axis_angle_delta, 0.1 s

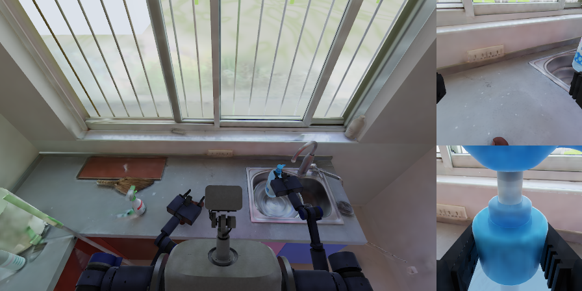R 587 -322 243, 96 22 -15, 22 -97 0, 32. L 426 146 250, 87 -46 -18, -47 -88 0, 81. Camera -97 4 1215, 68 2 -74, 2 -100 -1

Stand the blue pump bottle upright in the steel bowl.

right position: -0.2 -4.5 -3.5; rotation: 0.04 0.00 -1.00 5.7; gripper: 0.0
left position: 0.2 -0.1 0.3; rotation: -0.34 -0.94 0.01 0.3; gripper: 8.2
